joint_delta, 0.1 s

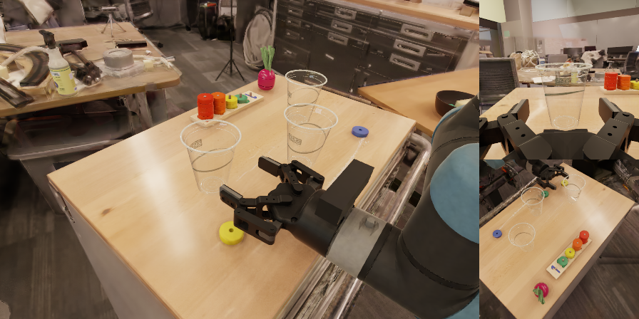R joints -172 -61 136 -74 97 -180, 533 184 66, 100 3 0, 3 -100 0, 85. Camera 332 437 349, 51 -60 -61, -75 -66 4

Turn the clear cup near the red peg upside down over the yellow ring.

R492538453509493500501
